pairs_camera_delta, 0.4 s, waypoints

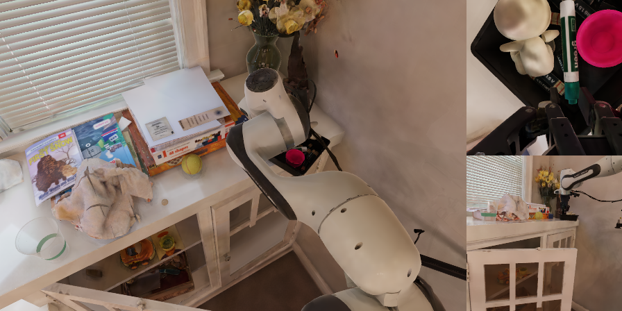R 130 -36 932, 21 35 91, 2 93 -37, 27. Camera 1153, 1 -62 -78

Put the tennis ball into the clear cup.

position x=-6 y=-8 z=-77 rotation rx=+0.1 ry=+2.2 rz=+5.9 grip=+1
